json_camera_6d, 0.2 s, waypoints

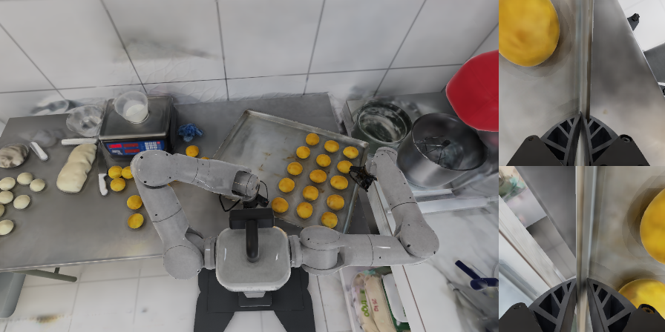R 519 53 1228, 4 29 96, -91 -38 15, 8. L 22 184 1144, 17 49 85, -38 83 -40, 7. Camera 1200, -2 -49 -87
{"right": {"position": [0.519, 0.053, 1.228], "rotation": [-0.407, 0.879, -0.248, -0.913, -0.380, 0.150], "gripper": 0.008}, "left": {"position": [0.022, 0.184, 1.144], "rotation": [0.908, 0.258, -0.331, -0.383, 0.832, -0.401], "gripper": 0.007}}

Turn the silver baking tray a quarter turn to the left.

{"right": {"position": [0.516, 0.031, 1.231], "rotation": [-0.371, 0.898, -0.235, -0.928, -0.354, 0.113], "gripper": 0.000}, "left": {"position": [0.033, 0.193, 1.136], "rotation": [0.922, 0.218, -0.322, -0.343, 0.844, -0.412], "gripper": 0.000}}
